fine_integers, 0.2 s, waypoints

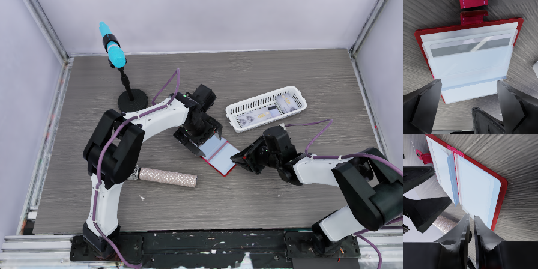R 263 -77 39, 52 54 -66, -45 -48 -75, 4. L 315 7 35, 14 -17 -98, 71 -67 22, 71. Camera -166 14 960, 49 2 -87, -1 -100 -2
26341,-7721,3905,-21616,8614,-3932,450,31543,668,3453,26892,11522,876,7129

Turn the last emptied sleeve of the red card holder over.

26502,-7057,3637,-21709,8674,-3891,0,31258,1108,3084,27274,11518,959,7238
